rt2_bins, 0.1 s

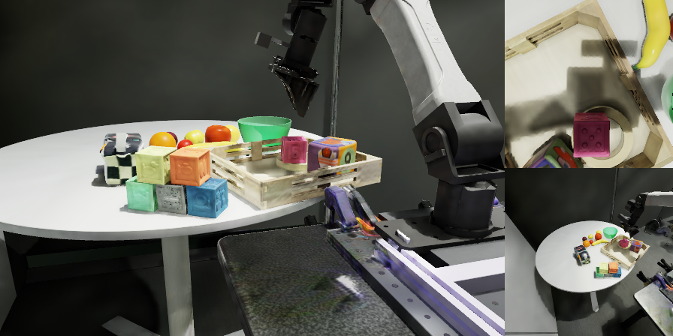R 460 40 147, 9 32 -94, 98 -20 3, 74. Camera -369 356 278, 93 -23 -29, -24 -97 0

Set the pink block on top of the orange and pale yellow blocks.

0 128 128 127 128 128 128 1
